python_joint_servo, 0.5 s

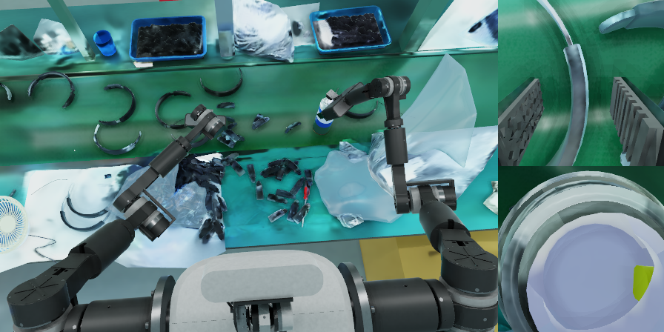R joints -54 73 84 -82 34 95 -32, 675 -314 141, 34 27 -90, 65 -76 1, 79. L joints -128 -104 136 -55 -6 75 -38, 695 126 21, 33 -5 -94, -14 -99 0, 42. Camera 7 18 1251, 38 -2 -92, -7 -100 0
right.servo_j([-0.946, 1.278, 1.467, -1.436, 0.589, 1.657, -0.563])
right.gripper.move(0.079)
left.servo_j([-2.227, -1.809, 2.377, -0.953, -0.106, 1.303, -0.668])
left.gripper.move(0.042)

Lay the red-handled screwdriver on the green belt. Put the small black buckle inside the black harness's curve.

right.servo_j([-0.933, 1.254, 1.486, -1.519, 0.616, 1.748, -0.531])
right.gripper.move(0.080)
left.servo_j([-2.250, -1.785, 2.369, -1.090, -0.132, 1.441, -0.666])
left.gripper.move(0.041)
